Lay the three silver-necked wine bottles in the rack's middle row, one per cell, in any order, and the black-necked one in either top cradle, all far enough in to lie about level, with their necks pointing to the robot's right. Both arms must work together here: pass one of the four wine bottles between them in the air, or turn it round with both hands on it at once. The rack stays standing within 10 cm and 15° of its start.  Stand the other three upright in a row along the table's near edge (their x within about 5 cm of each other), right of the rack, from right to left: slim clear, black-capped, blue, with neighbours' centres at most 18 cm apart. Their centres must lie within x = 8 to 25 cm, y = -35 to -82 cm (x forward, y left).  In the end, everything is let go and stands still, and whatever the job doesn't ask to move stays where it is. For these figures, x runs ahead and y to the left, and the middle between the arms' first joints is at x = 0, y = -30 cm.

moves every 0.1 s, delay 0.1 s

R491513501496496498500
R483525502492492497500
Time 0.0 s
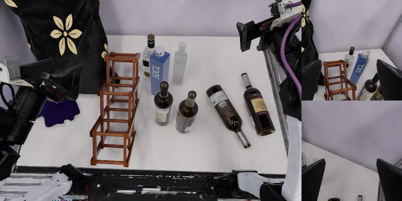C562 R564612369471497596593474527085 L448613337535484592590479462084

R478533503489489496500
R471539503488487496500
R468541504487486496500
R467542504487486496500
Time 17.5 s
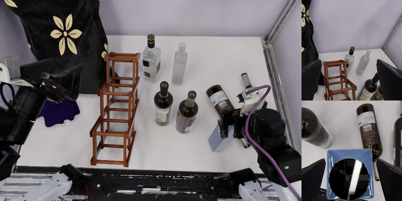C562 R564682328481553583598500522085 L448613337535485592590479463084

R515468473497506498500
R508453493499508497500
R500446516500510497500
R483466529496507497500
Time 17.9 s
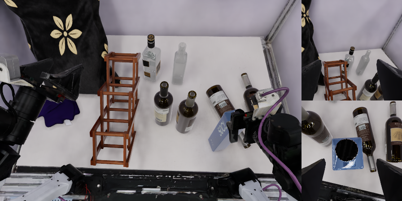C562 R565666324483549585598499520085 L448613337535485592590479463084

R475487532493507498500
R471499526493506499500
R481497515497506501500
R479497511499506503475
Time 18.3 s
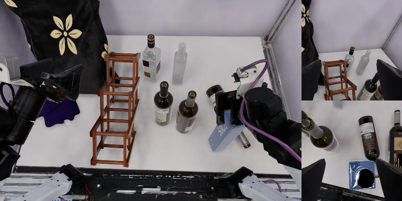C562 R556664333485557581598497521085 L448613337535485592590479463084

R474501507499505504475
R464505507498502505482
R470505508499503504500
R473512507498503503500
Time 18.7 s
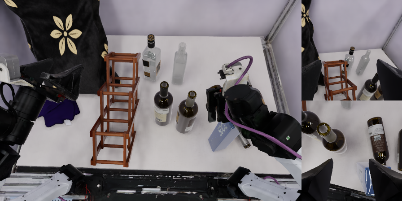C562 R546665335483559579598500522060 L448613337535485592590479463084

R476514504498503503500
R478516500498502503500
R481519500498502502500
R486518502498503500500
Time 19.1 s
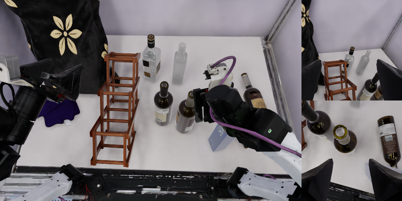C562 R538669335480560577597503523060 L448613337535485592590479463084

R491517503498502499500
R495515504498502498500
R498517504498501497500
R498517503497501496500
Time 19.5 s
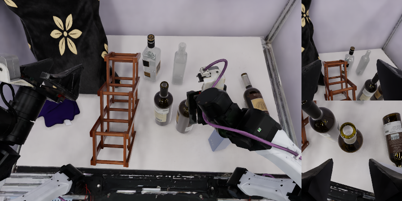C562 R535673335480562576597503523060 L448613337535485592590479463084

R498517503497500496500
R498516502497500496500
R498517502497499496500
R498515502498499497500
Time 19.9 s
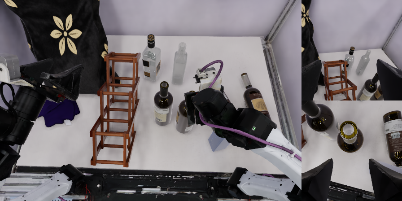C562 R535676335482564575597501523060 L448613337535485592590479463084

R498512502498499498500
R499509501
R499507501
R500507501
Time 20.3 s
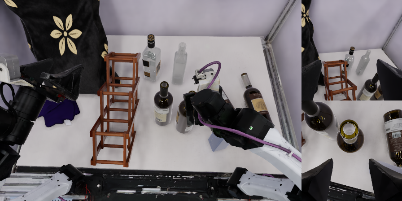C562 R534677335482564574597501523060 L448613337535485592590479463084

R500507501
R500507500
R500505500
R500503500
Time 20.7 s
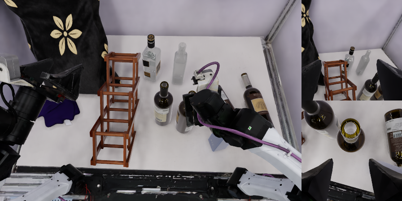C562 R534678335482565573597501524060 L448613337535485592590479463084

hold
hold
hold
R493504513502499502500
R487508523503497504500
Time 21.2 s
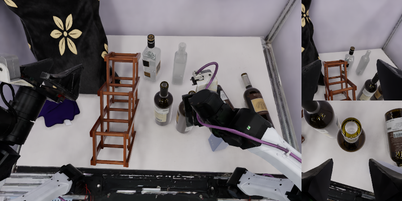C562 R534679335481566573597500525060 L448613337535485592590479463084

R486508524504497504500
R487508523503497503500
R488506520503497503500
R492506519502498503500
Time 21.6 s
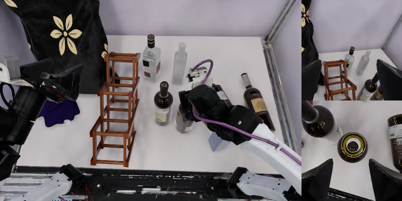C562 R531683342479564574597501526060 L448613337535485592590479463084

R495506514
R496505511501500501500
R496504508
R498505508
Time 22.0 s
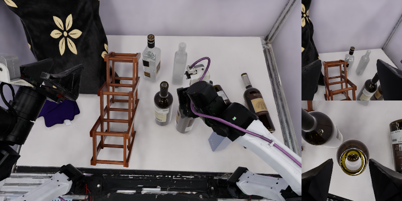C562 R530686345479564574596502526060 L448613337535485592590479463084

R500506507500501500500
R501505507
R500504507500501500500
R501504505500502500500
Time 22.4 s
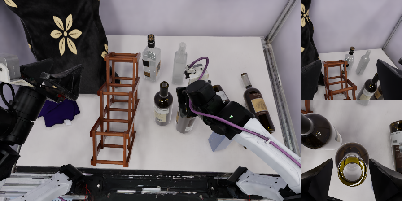C562 R530688347480565573597501525060 L448613337535485592590479463084

R502503502
R501501501
R502499501
R501497501
